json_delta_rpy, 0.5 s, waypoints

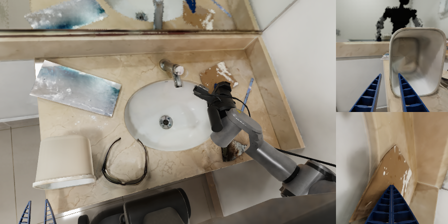R 446 -328 14, 73 -38 -57, 50 -26 82, 0. L 151 334 83, 99 -15 9, -15 -99 2, 33. Camera 178 177 718, 24 -34 -91, -22 -93 29

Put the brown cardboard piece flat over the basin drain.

{"right": {"position": {"x": -15.9, "y": 10.6, "z": 17.9}, "rotation": {"roll": -0.1, "pitch": 0.5, "yaw": 0.6}, "grip": 0.13}, "left": {"position": {"x": 0.0, "y": -0.2, "z": -0.2}, "rotation": {"roll": 0.0, "pitch": -0.1, "yaw": 0.0}, "grip": 0.33}}
